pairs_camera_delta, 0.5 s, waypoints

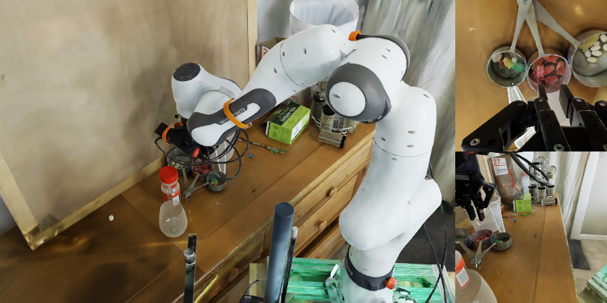R -79 7 1390, 5 58 81, -77 -50 40, 22. Camera 1091, 0 -71 -71

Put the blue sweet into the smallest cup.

position x=+65 y=-66 z=-22 rotation rx=-5.6 ry=+1.6 rz=+6.3 grip=+11
